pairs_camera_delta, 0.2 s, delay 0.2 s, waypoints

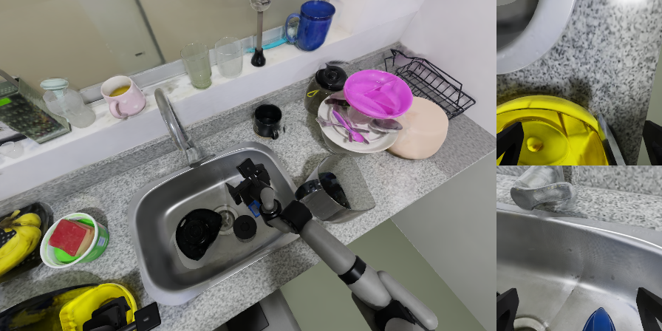R -30 37 665, -60 -36 71, 73 -61 31, 89. L -272 382 462, 4 48 87, 46 77 -45, 89. Camera 833, -1 -46 -89

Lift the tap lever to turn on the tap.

R: position x=-25 y=-39 z=+41 rotation rx=+2.1 ry=+1.4 rz=+4.8
